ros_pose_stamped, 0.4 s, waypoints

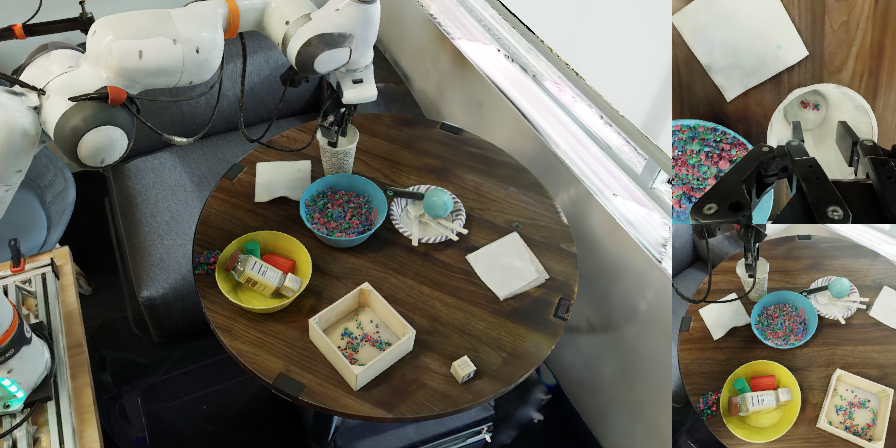R 716 185 110, -8 9 -99, 77 64 0, 35. Camera 360 -745 1010, 23 60 -76, 93 -36 0
pose: {position: {x: 0.7163, y: 0.1848, z: 0.1100}, orientation: {x: -0.422, y: -0.905, z: -0.024, w: 0.054}}
gripper: {position: 0.0351}

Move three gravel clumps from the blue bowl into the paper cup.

pose: {position: {x: 0.7126, y: 0.1771, z: 0.1532}, orientation: {x: -0.423, y: -0.903, z: -0.028, w: 0.062}}
gripper: {position: 0.0349}
